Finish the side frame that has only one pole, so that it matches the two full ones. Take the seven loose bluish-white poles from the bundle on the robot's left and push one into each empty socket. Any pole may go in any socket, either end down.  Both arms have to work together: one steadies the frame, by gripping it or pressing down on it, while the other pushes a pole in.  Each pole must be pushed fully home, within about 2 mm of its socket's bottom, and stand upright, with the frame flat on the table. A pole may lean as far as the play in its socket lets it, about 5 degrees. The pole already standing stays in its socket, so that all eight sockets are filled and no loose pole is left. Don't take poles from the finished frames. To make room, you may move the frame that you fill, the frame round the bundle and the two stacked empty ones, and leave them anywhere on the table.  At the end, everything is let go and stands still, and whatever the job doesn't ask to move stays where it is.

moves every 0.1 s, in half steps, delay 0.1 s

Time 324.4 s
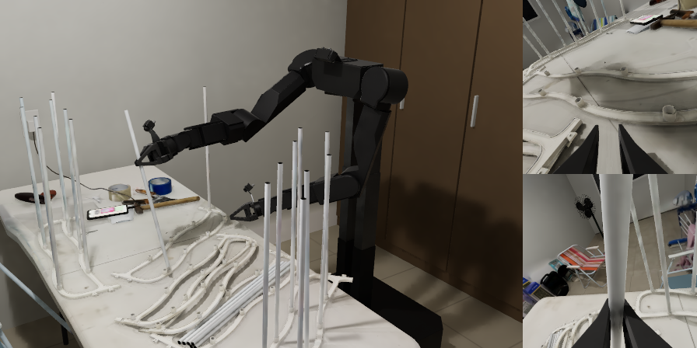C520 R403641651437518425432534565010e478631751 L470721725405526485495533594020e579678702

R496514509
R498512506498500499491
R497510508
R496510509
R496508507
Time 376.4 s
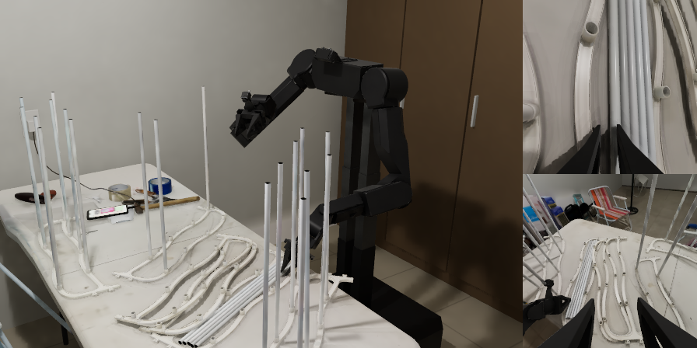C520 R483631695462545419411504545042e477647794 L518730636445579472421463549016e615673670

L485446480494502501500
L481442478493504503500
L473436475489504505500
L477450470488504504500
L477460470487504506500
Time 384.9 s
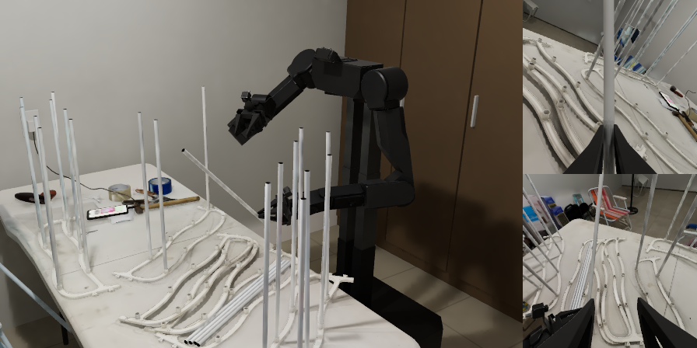C520 R483631695462545420411504545042e475645794 L497693670404514476472453584010e620677681

L463464555481516535491
L460456553480516537491e457506503
R494506484 L457460550477516538491e450506500
R485510468 L460466548480514537491
R485512473 L469476528486510522491
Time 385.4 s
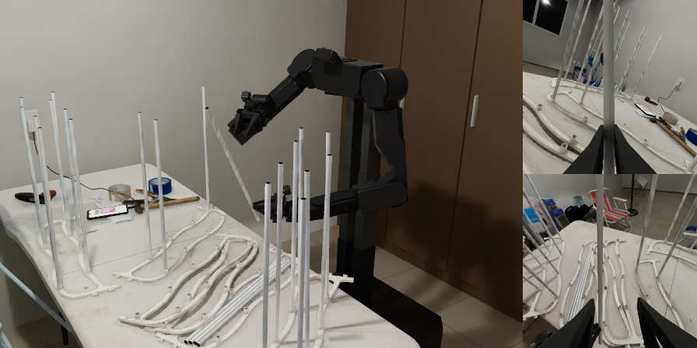C520 R483631694462544419410504544042e475645794 L492691686403481489496463593010e614678683

R482510469 L474476517489508517491
R483508467 L478466519488508521491
R480510465 L473466523488508521491
R484508470 L472464520489508519491
R486506474 L477466513492508516491
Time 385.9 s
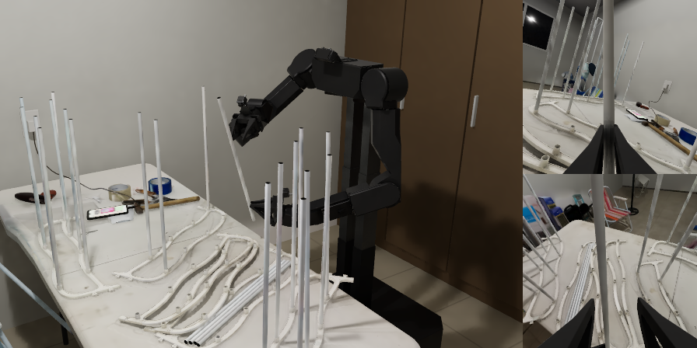C520 R479633688462545419411503544042e476645790 L490692692405470495504469595010e608679683

R490506479 L480464508492506516491
R490504483 L480464508490506515491
R491504482 L478464512493506514491
R490502479 L476462510492506516491
R492504480 L478462512492506516491
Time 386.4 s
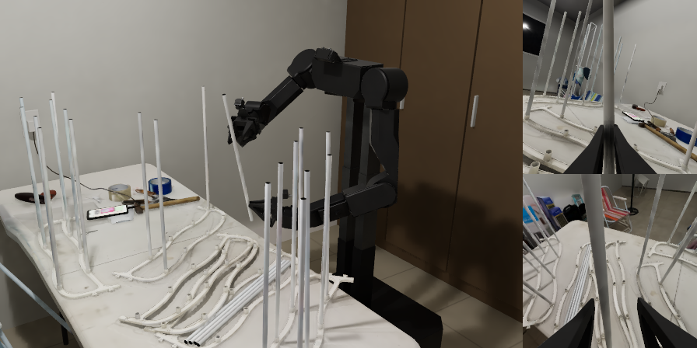C520 R478635684462545419411503545042e476645788 L489693695406465498508473596010e605679683

R492502487 L479462505494506513491
R496500492 L483462501495504511491
R497498493 L484460499495504511491
R497498493 L482460498495504511491
R497498493 L482460498493504510491
R497500493 L482460498493502510491
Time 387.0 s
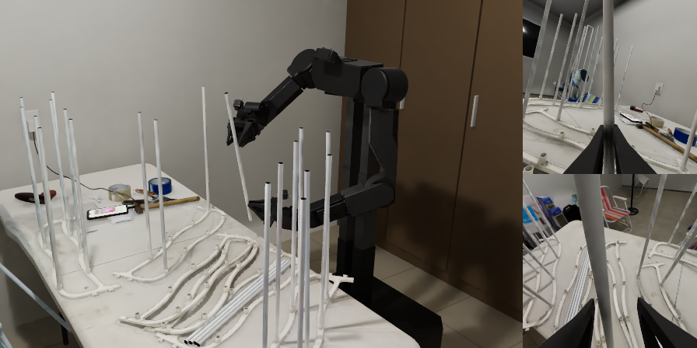C520 R477635683461545420411503545042e476645787 L488693696407463500510474596010e603679683

R498500496 L488466497497502508491
L494478501
L497486501
L498492499
L498494499
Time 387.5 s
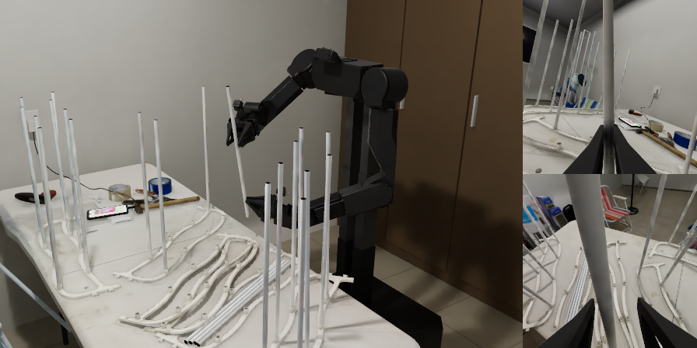C520 R477635682462545420411504545042e476645786 L487689696408460501512476596010e602678682

L500496500
hold
hold
hold
hold
R494500498498502496460
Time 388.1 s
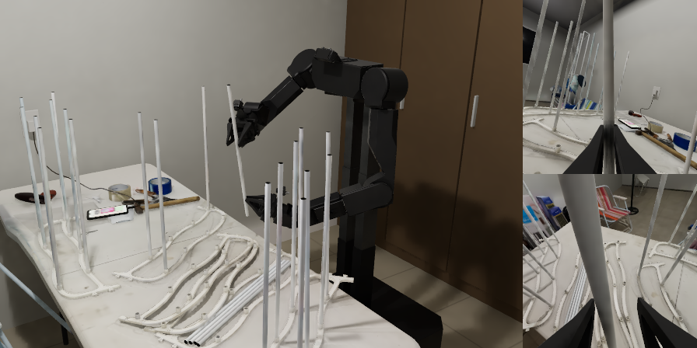C520 R477635682462545420411504545042e476645786 L486688696409459501512476596010e602678682

R489502498496502492460
R485506497497504491473
R483508501497504491490 L501504498
R493506500496502495491 L503504499
R501506503498502499491 L502504501
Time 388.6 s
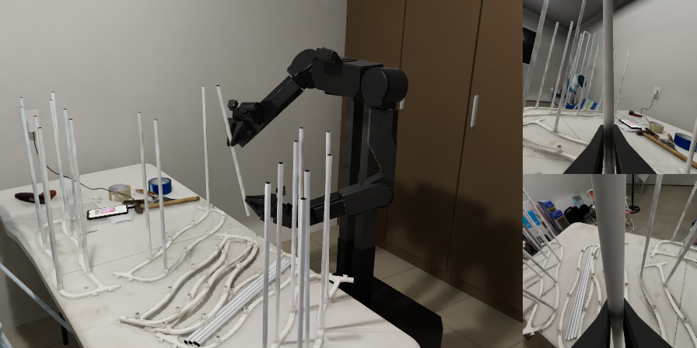C520 R474635681463545419412509546011e476645786 L486688696409460501512476596010e602678682

R505506503 L502504501
R506506502 L501504503
R506506502 L502504501
R506506502
R507504500
R507504500
R507502500
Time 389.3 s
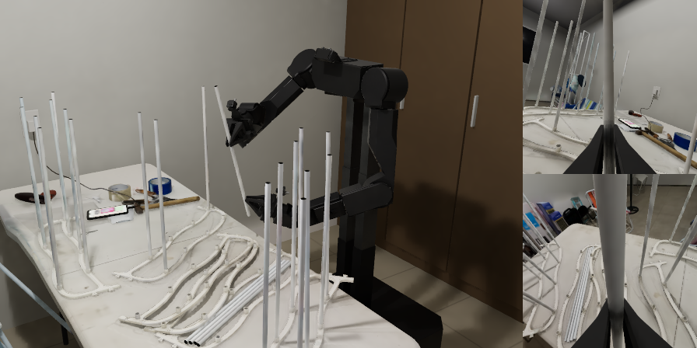C520 R473635681462545419412510547011e476646786 L486688696408460502512476596010e602678682

R507502500
R506502499
R506502499
R506502499
R506502499
R506500499
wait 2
L500500500500500500514
L500500500500500500514
L500500500500500500512
R488500504
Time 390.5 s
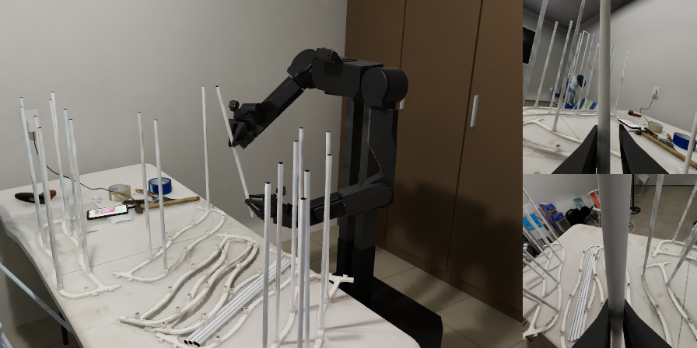C520 R476635681463544418412511545010e477646786 L486688696409459502512476596022e602678682

R481500507
R484500506
R485500504
R488500504 L502500497
R491500503 L506502499
R492498502 L519508501
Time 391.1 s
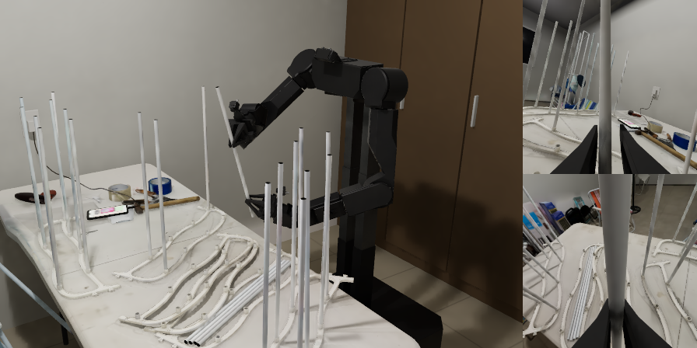C520 R475636681463545419412510546010e477646786 L486688696409459502512476596022e602678682

R493498500 L531516501498500499500
R465498495498510499491 L524530507494498491500
R438498492494518498491 L513538509487498484500
R421496488494522498491 L498528513488500485500
R424502488495520497491 L494518516491500489500
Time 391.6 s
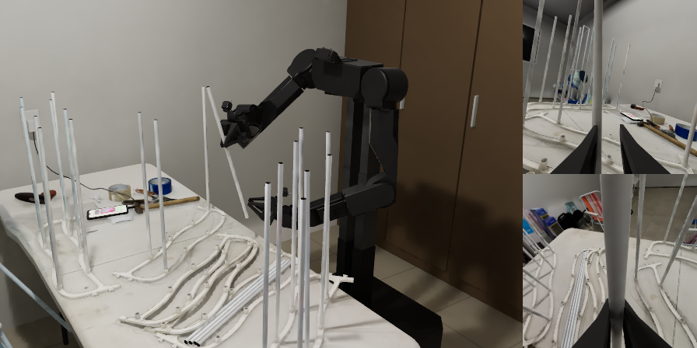C520 R466636681456544421416511553010e477646786 L488692698406465502510480597022e604679683

R429500484493520496491 L490516515491500489500
R428502485493520496491 L488514518492500490500
R429504484494520498491 L487512520492500490500
R428506485494522498491 L483510522492500490500
R458504487497514498491 L488502521
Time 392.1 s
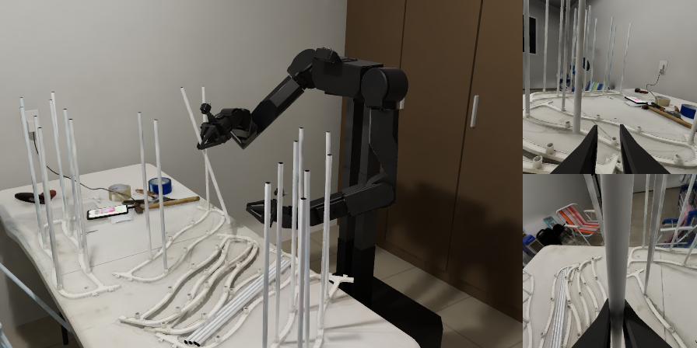C520 R447637680443541428427516567010e477646783 L487698699403476504507488599022e604679683

R457504488497514498491 L487500520497500498500
R444502487494518498491 L482506519494500494500
R428506485492522497491e511506459 L479508524494500491500
R455506489497514498491e510506471 L482502519496500495500
R458514491497516498491 L480502515494500494500
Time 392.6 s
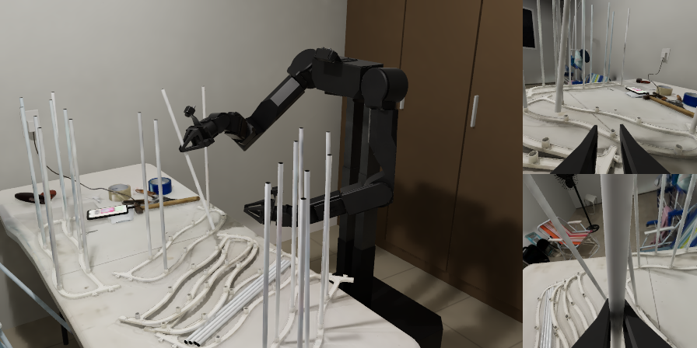C520 R433639678434539436439520576010e478646777 L484700703402483504506491599022e602679685

R446512488494520498491 L476510518488500489500
R431518485493524496491 L472510524488500489500
R428520488495524497491 L466516530488500485500
R432526490495524497491 L462526532485498480500
R448526492496518495491 L467522528485498483500
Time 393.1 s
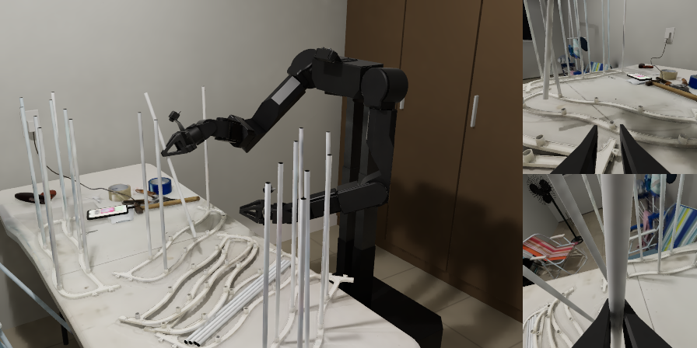C520 R417642677423536448454525585010e479645770 L480705706400496504504501600022e598679687

R471528497497510493491 L463526533485500480500
R483524508497506498491 L459536535479498474500
R493522510 L454536539480498472500
R503522509 L455530542482500476500
R507526507 L467520531487500484500
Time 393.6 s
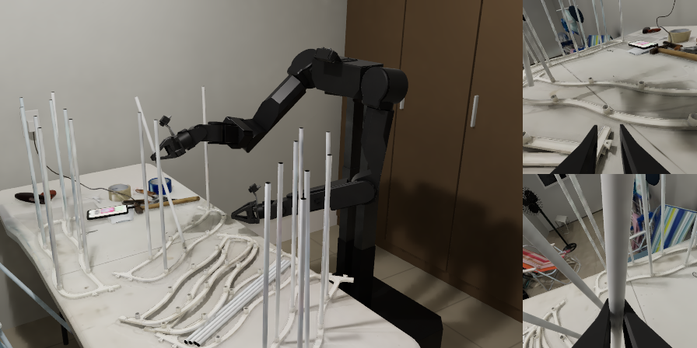C520 R410646679419535453461528588010e480645766 L471713713402519500503517598022e589679691

R506518506 L474520521490500486500
R504508505 L479522517487500487500
R503504502 L478518519489500488500
R506506502 L478510522492500490500
R506506502 L482508517493500493500e464490500
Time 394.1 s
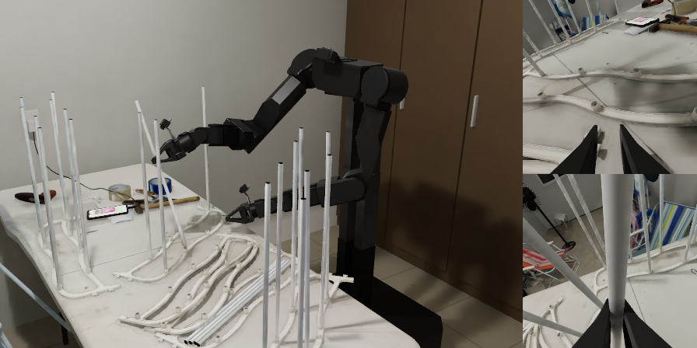C520 R410649680419536453461528588010e480646767 L467718716405530497505525597022e581678694

R506506502 L485506512493500496500e468490493
R504504501 L485508512494502494500
R504504501 L487510508496500492500
R504504501 L486510514494500494500
L486502514
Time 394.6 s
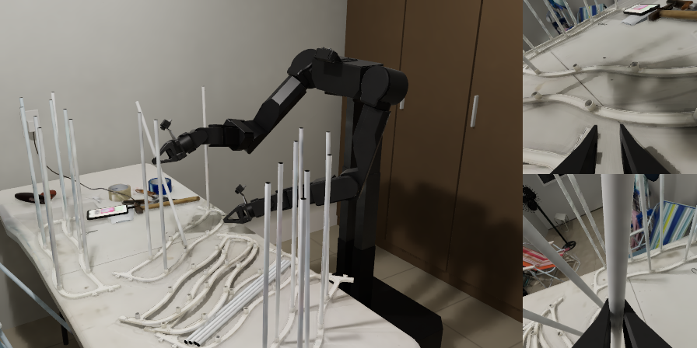C520 R410649680420536453461528588010e481646768 L465721718407536494506530595022e576676694

L488500511
L492500504e486494496
L493500503
L493498503
L496500495
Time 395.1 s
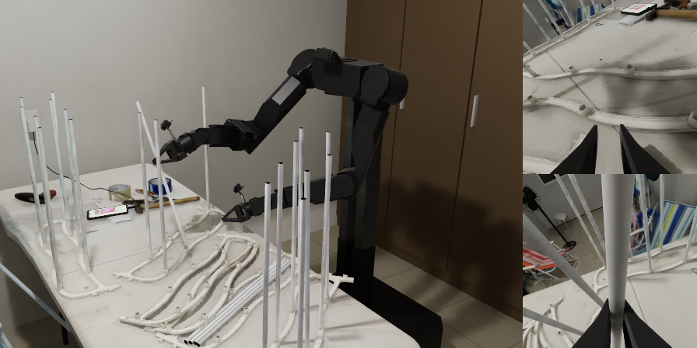C520 R410649680420536453461528588010e481647768 L463721721407537495507531595022e573676695

L498502496
hold
hold
hold
hold
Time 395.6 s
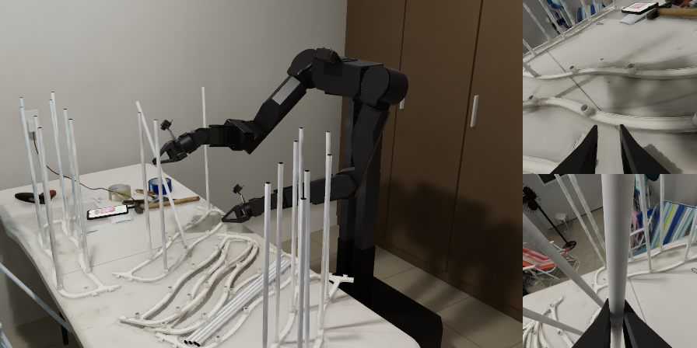C520 R410649680420536453461528588010e481647768 L463721720407537494506531595022e573675694

hold
R498506506
R499512512
R499518516
R500516514
R499512512
R499506509
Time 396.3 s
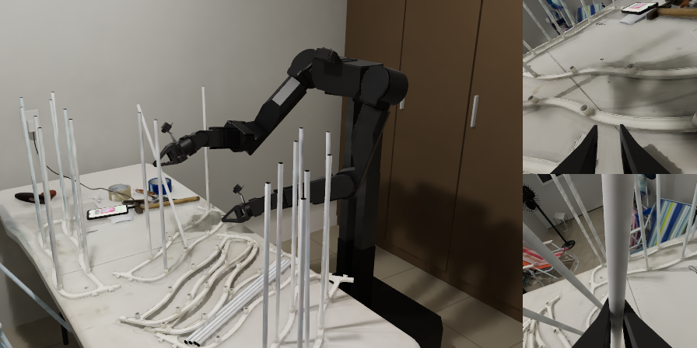C520 R410653683420537453461528588010e481649771 L463721720407537494507531595022e573675694

R499508509
R501510510
R500508507
R499506504
hold
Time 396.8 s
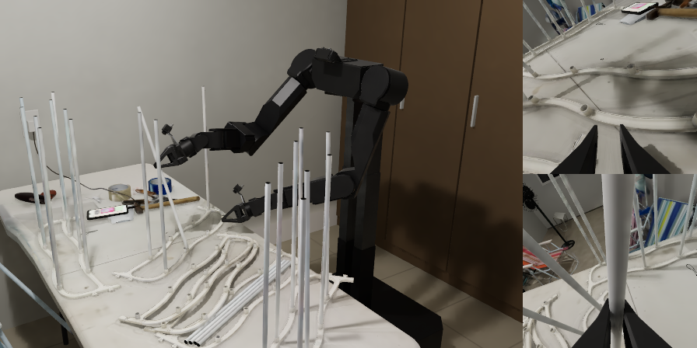C520 R410655685420536453461528588010e482650773 L463721720407537494507531595022e573675694

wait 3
L496502507503506492500
L492502512506510484500
L486494514509516482500
L483492515513520480500
L481488511512522479500
